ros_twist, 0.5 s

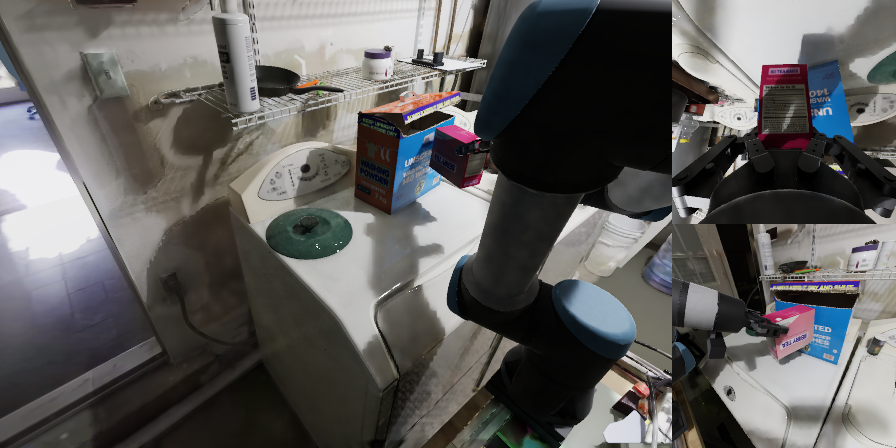R 407 -251 225, 82 -24 -52, 28 96 0, 60. Camera -19 522 557, 64 -50 -58, -61 -79 1

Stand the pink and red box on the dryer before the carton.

twist: {linear: {x: -0.002, y: 0.001, z: -0.146}, angular: {x: 0.01, y: 0.00, z: 0.00}}
gripper: {position: 0.020}
